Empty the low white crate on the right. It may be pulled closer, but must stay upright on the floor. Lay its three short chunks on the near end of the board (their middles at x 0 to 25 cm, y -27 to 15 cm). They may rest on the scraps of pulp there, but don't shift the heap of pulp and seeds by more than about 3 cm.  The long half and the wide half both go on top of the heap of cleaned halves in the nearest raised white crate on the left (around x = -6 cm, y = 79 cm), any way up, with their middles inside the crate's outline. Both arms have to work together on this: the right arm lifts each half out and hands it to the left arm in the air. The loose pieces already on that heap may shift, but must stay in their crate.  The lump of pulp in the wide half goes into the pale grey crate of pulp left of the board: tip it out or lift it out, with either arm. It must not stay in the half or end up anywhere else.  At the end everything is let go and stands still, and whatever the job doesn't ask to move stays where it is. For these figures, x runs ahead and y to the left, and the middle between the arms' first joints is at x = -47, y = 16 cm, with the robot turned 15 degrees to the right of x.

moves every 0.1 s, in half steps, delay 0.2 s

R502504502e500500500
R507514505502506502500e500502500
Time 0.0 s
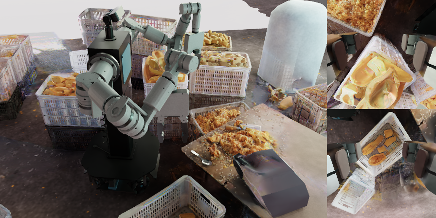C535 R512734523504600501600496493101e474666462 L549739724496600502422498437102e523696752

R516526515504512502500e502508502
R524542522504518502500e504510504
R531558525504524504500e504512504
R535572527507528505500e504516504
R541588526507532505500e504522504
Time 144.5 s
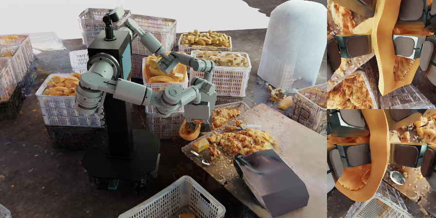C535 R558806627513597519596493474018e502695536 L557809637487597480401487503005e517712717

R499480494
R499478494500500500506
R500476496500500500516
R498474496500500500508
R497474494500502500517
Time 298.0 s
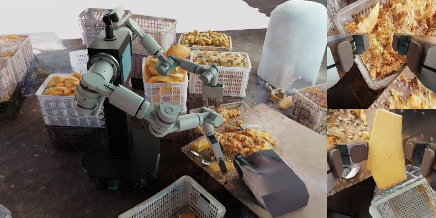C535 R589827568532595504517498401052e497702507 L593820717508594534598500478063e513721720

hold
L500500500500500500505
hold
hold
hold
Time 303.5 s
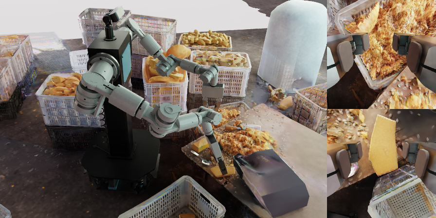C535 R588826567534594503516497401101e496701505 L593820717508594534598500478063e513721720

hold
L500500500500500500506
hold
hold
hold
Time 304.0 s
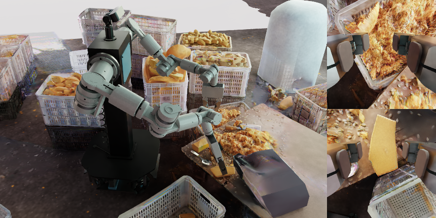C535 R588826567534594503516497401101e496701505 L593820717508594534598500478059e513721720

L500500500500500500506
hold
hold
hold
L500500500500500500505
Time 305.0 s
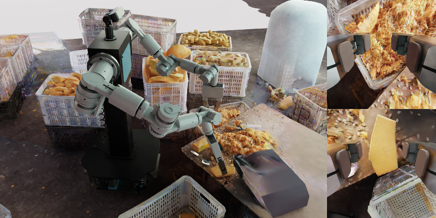C535 R588826567534594503516497401101e496701505 L593820717508594534598500478062e513721720

hold
hold
L500500500500500500505
hold
R498496478498498500500e496494484
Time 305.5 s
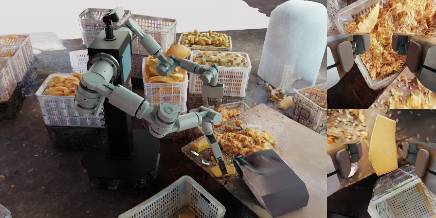C535 R588826567534594503516497401101e496700503 L593820717508594534598500478063e513721720

R488490421492492501500e488476445
R469482350484486502500e474452400
R437480293480482506500e452434366 L500500500500500500505
R398482279481482510500e431424356
R364486284483486516500e414422362
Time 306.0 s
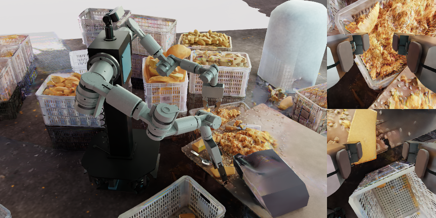C535 R581823540532595498527489404101e490692488 L593820717508594534598500478063e513721720

R345492319488490519500e408430385
R358494363494494517500e415442410 L500500500500500500505
R406496423497496510500e442464445
R462498466e476486478
R493498495
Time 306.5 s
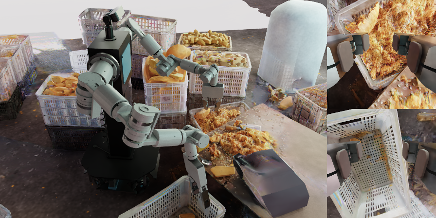C535 R546821498519598491537484408101e473677461 L593820717508594534598500478061e513721720

L500500500500500500506
hold
hold
hold
L500500500500500500505
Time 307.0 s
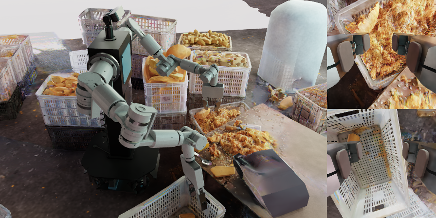C535 R546821498519598491537484409101e470676459 L593820717508594534598500478058e513721720

hold
hold
hold
hold
hold
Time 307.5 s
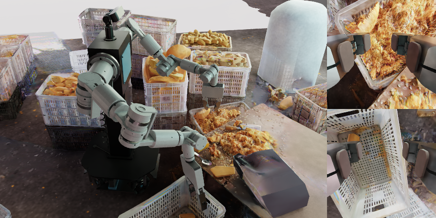C535 R546821498519598491537484409101e470676459 L593820717508594534598500478060e513721720

hold
hold
hold
hold
hold
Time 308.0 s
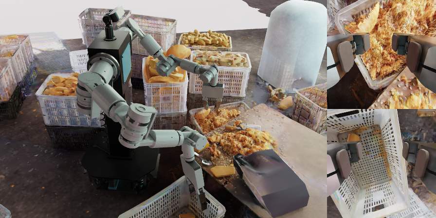C535 R546821498519598491537484409101e470676459 L593820717508594534598500478063e513721720

hold
hold
L500500500500500500505
hold
hold
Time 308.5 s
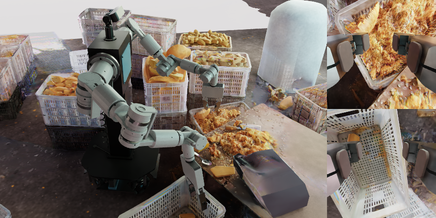C535 R546821498519598491537484409101e470676459 L593820717508594534598500478063e513721720

hold
L500500500500500500505
hold
hold
hold
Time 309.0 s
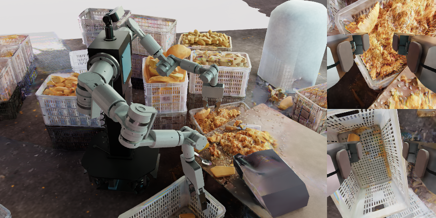C535 R546821498519598491537484409101e470676459 L593820717508594534598500478060e513721720

L500500500500500500505
hold
hold
R505516506502502500500e502510502
R517562524506504497500e511538513
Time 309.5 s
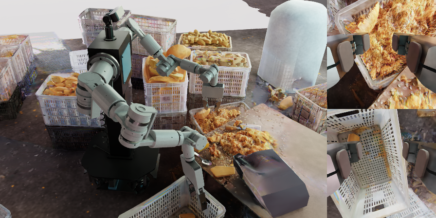C535 R546821498519598491537484409101e471678460 L593820717508594534598500478057e513721720

R521622548511506493500e521572528
R509672567515510492500e520604540
R486702582518510494500e513628553
R459716595520510494500e500640560
R431706595520510496500e482638562 L500500500500500500505
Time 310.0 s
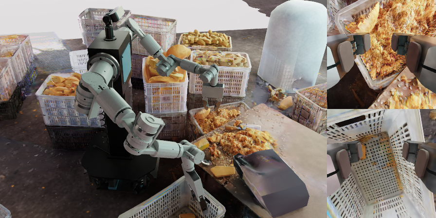C535 R551853512526597501531493405101e473696467 L593820717508594534598500478058e513721720

R414674585516510498500e472620557
R417636575514508499500e469596549
R439582550508502501500e477558530
R472534519e489522513 L500500500500500500506
R494506505
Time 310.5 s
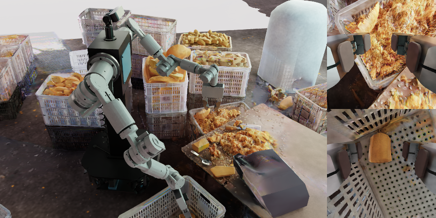C535 R533894532528595512524505403101e469722479 L593820717508594534598500478062e513721720

hold
hold
L500500500500500500505
hold
hold
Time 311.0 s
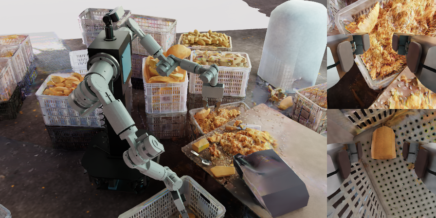C535 R533894533528595512524505403101e468724481 L593820717508594534598500478063e513721720

hold
L500500500500500500505
hold
hold
hold
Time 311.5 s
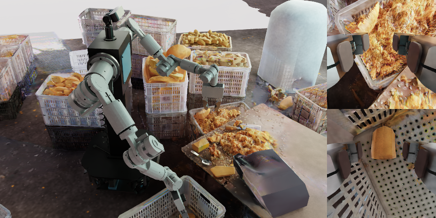C535 R533894533528595512524505403101e468724481 L593820717508594534598500478062e513721720

hold
hold
hold
hold
hold
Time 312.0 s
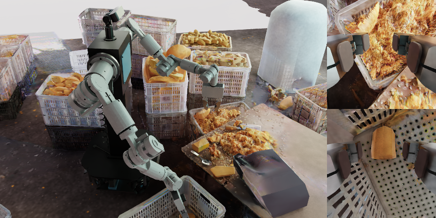C535 R533894533528595512524505403101e468724481 L593820717508594534598500478059e513721720

hold
hold
hold
hold
hold
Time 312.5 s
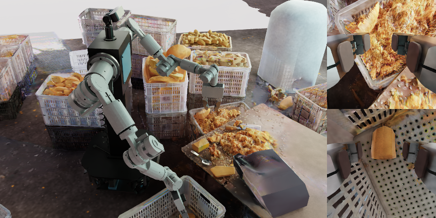C535 R533894533528595512524505403101e468724481 L593820717508594534598500478058e513721720

hold
hold
hold
L500500500500500500505
hold
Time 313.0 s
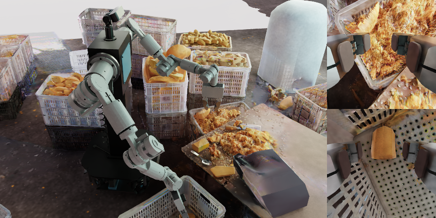C535 R533894533528595512524505403101e468724481 L593820717508594534598500478062e513721720

hold
hold
hold
hold
hold
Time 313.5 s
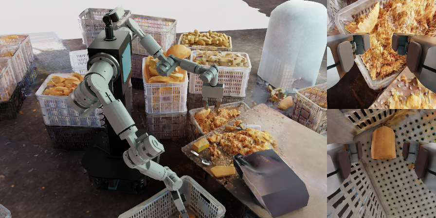C535 R533894533528595512524505403101e468724481 L593820717508594534598500478063e513721720

hold
hold
L500500500500500500505
hold
hold
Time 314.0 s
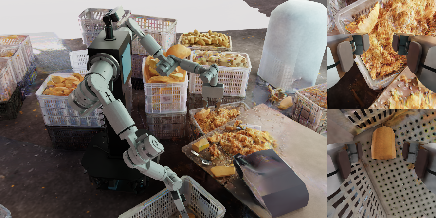C535 R533894533528595512524505403101e468724481 L593820717508594534598500478063e513721720

hold
L500500500500500500506
hold
hold
hold
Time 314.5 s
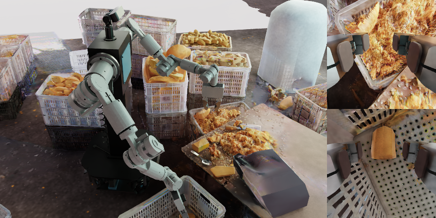C535 R533894533528595512524505403101e468724481 L593820717508594534598500478060e513721720

L500500500500500500505
hold
hold
hold
hold
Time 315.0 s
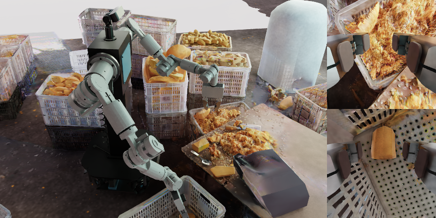C535 R533894533528595512524505403101e468724481 L593820717508594534598500478057e513721720

hold
hold
hold
hold
hold
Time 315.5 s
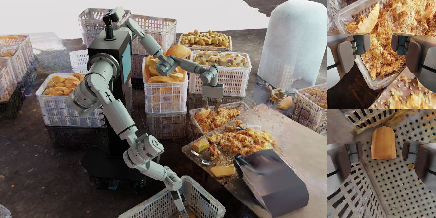C535 R533894533528595512524505403101e468724481 L593820717508594534598500478058e513721720

hold
hold
hold
L500500500500500500506
R504508500
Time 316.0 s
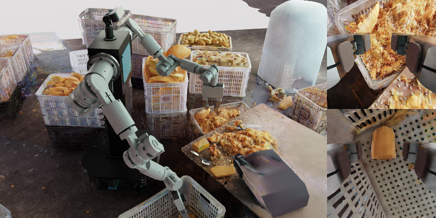C535 R533894533528595512524505403101e468725481 L593820717508594534598500478061e513721720

R508514499
R508520501500498498500
R508524501 L500500500500500500505
R506526501
R508524501502498500500
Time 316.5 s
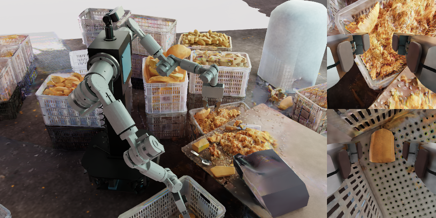C535 R536897533530595512525505403101e468727484 L593820717508594534598500478063e513721720

R508524503
R506526501
R505526506
R505526506
R507524505
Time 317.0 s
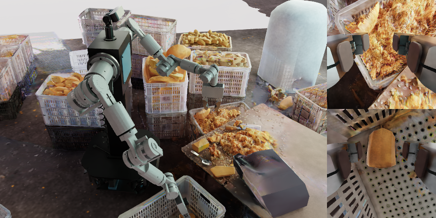C535 R538904533530595513526505404101e466733490 L593820717508594534598500478063e513721720

R505522506
R502516504 L500500500500500500505
R502514504
R504516504
R502512504
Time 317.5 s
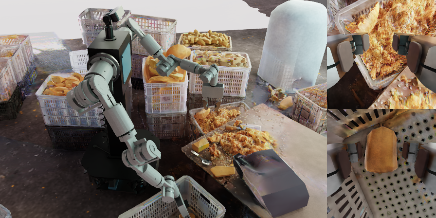C535 R540909534530595513526505404101e464738496 L593820717508594534598500478059e513721720

R500502502500502500460
R500500502500500498460
R498500500500498500460
R498500500500500500460
R500500500498500500460 L500500500500500500505
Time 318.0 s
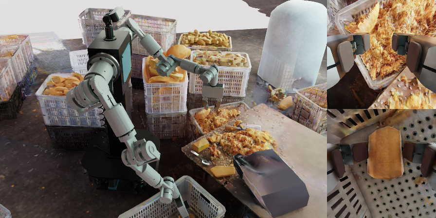C535 R539911534530595513526505403056e463740498 L593820717508594534598500478058e513721720

R500500500500500500460
R500500500500500500460
hold
hold
hold
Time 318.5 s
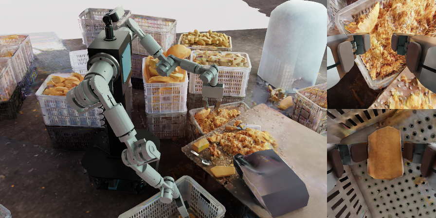C535 R538911533529595512525505403056e463740498 L593820717508594534598500478060e513721720

hold
hold
hold
hold
hold
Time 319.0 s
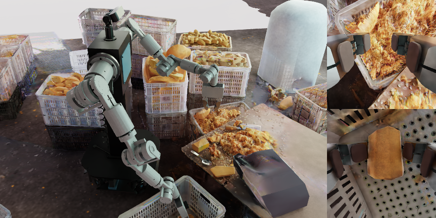C535 R538911533529595512525505403056e463740498 L593819717508594534598500478063e513721720

hold
hold
hold
hold
hold
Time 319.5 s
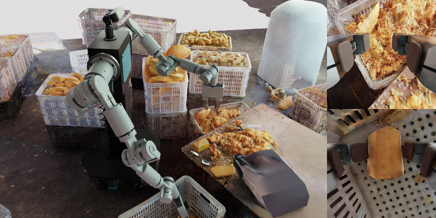C535 R538911533529595512525505403056e463740498 L593819717508594534598500478063e513721720

hold
hold
hold
hold
hold
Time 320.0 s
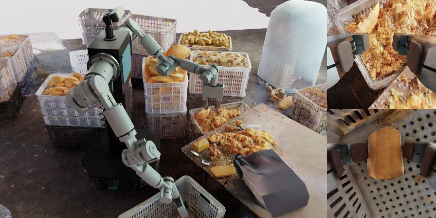C535 R538911533529595512525505403056e463740498 L593819717508594534598500478062e513721720

hold
hold
hold
hold
hold
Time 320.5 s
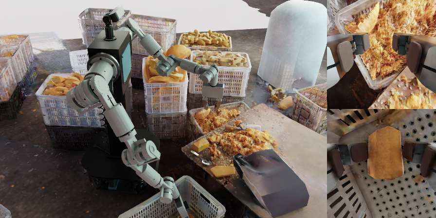C535 R538911533529595512525505403056e463740498 L593819717508594534598500478058e513721720

hold
hold
hold
hold
L500500500500500500505
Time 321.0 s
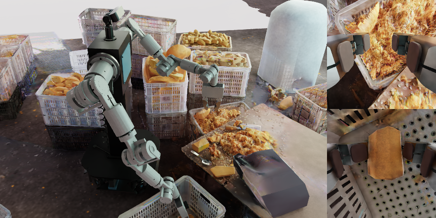C535 R538911533529595512525505403056e463740498 L593819717508594534598500478058e513721720

hold
hold
hold
hold
hold
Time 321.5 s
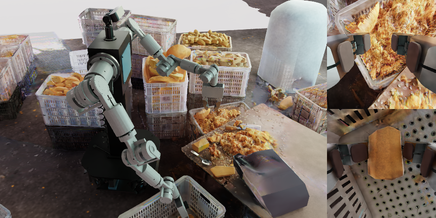C535 R538911533529595512525505403056e463740498 L593819717508594534598500478060e513721720

hold
hold
R500492500
R500486500 L500500500500500500505
R500480500
